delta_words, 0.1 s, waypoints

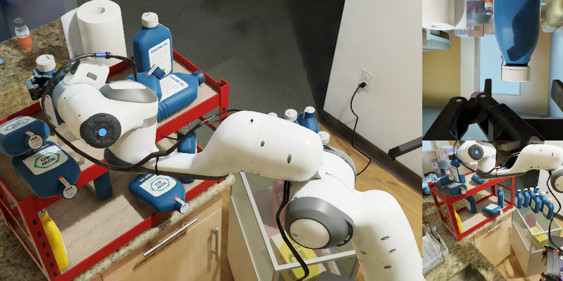R -358 760 960, -49 26 83, -86 0 -51, 70. Camera 1315, 0 72 70, 100 0 0

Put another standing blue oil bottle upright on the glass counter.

R left 25 down 13 away 41 tipaway 0 close 1
